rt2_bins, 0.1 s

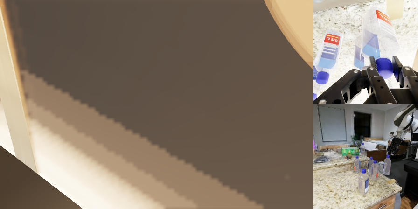R 411 -118 219, 10 43 -90, -96 27 2, 30. Camera -228 887 739, 48 -68 -55, -82 -58 0

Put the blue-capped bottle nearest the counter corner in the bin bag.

0 135 112 120 128 129 127 255
